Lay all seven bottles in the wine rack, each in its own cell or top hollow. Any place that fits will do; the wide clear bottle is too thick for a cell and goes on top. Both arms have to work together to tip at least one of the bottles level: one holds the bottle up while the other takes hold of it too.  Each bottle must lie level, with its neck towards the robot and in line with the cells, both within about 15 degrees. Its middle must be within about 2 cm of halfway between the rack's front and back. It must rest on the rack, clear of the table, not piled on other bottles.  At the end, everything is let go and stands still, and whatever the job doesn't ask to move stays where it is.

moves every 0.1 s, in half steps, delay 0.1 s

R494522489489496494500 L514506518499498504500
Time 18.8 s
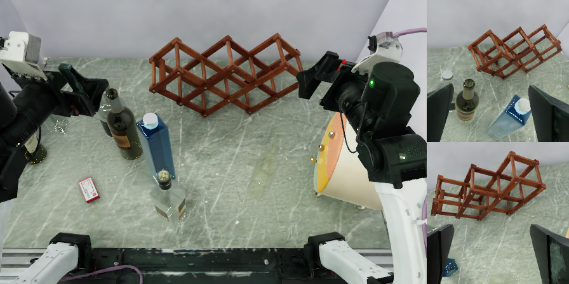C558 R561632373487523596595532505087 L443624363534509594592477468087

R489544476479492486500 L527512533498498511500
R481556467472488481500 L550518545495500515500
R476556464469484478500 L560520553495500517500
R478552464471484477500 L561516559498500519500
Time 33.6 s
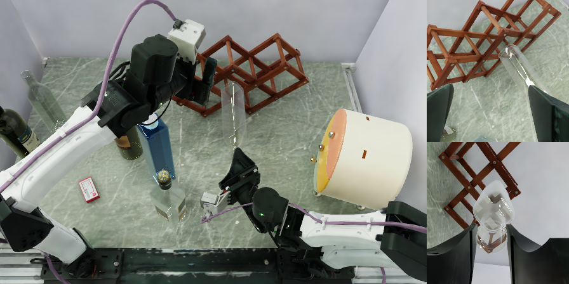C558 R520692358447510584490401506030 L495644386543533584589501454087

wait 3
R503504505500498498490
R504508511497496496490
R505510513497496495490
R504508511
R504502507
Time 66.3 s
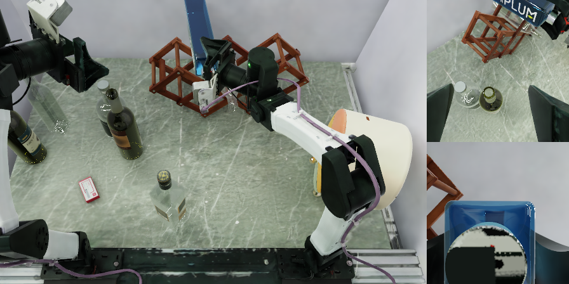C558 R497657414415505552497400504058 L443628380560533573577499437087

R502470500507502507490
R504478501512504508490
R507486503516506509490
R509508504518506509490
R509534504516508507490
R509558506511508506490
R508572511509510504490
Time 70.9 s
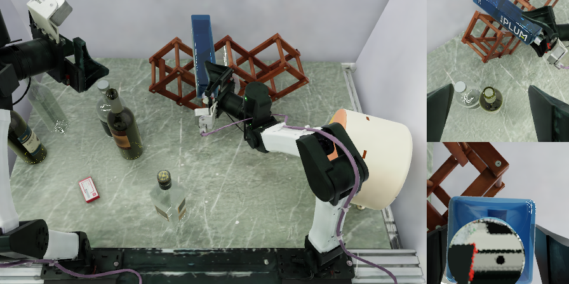C558 R499682415418502557498400500086 L443628380560533573577499437087

hold
R500488500
R500482500
R500482500
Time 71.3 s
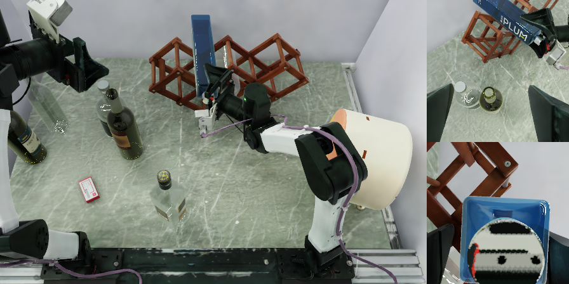C558 R499684415418504556497400502086 L443628380560533573577499437087

R499474486507500505500 L518514480501512504500
R498466472511500506500 L536528458499524506500
R503468444509500506500 L553540438500534508500
R506468417509500504500 L564538422502540508500
R509468400507500505500 L570538411502544508500
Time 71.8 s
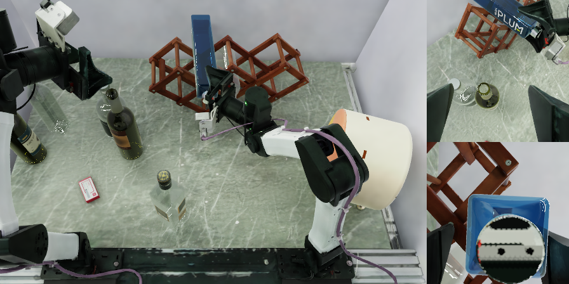C558 R501685412419503558498400502086 L446634377564536568573499432087

R506474397503500504500 L566540411500544508500
R507478403501500504500 L562544414500544508500
R510482406499500504500 L561548416497542507500
R509482435 L546536434497534505500
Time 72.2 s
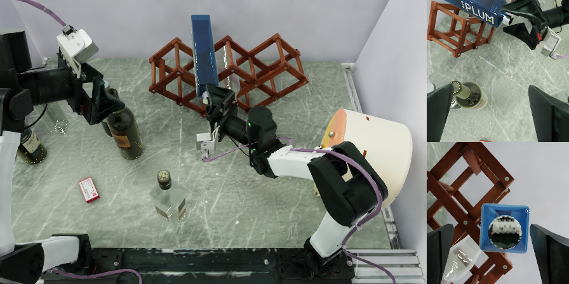C558 R501685396418504557497400503087 L454639366573539556560502420087

R515480452490502510500 L545534430497534505500
R520482467480504512500 L547536427497536505500
R526490466470504514500 L551546418495540505500
R534482465465506517500 L553550410495544505500
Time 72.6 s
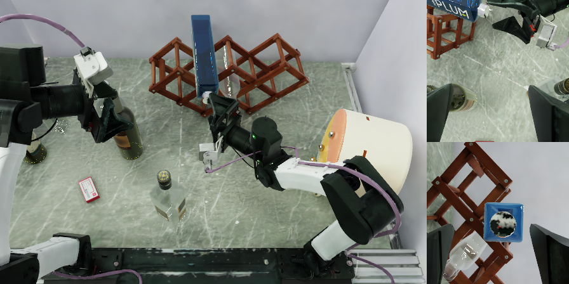C558 R503684389418505557499400507087 L459644360578541547551503414087

R538480468463506520500 L549548411497544505500
R540484474463508518500 L546546415496542503500
R547484480461510520500 L544548416495544503500
R555484487457514521500 L544550416495544503500
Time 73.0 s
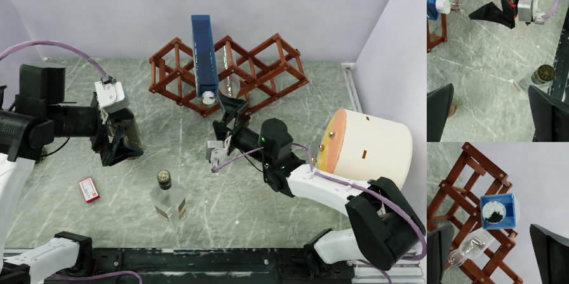C558 R508679383419506558509403522087 L467653348584545530532503405087

R556486495461514518500 L539546421495542503500
R563476498459516520500 L538550423493540504500
R565464499458518525500 L534550426493538504500
R572450504455520529500 L525538442494530501500
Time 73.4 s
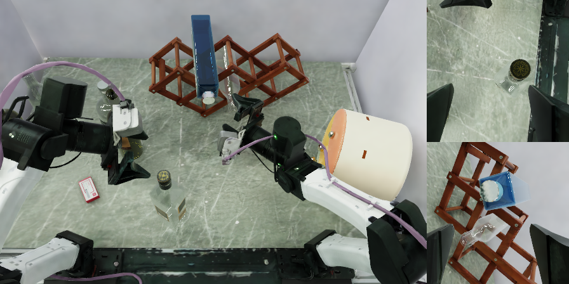C558 R516677382423510563520410538087 L473660339587548514515501401087

R572434502458520533500 L516520460496522499500
R571434500456518533500 L507500476499512496500
R568442495456516533500 L506496480499510496500
R566450491453516532500 L506496480499510496500
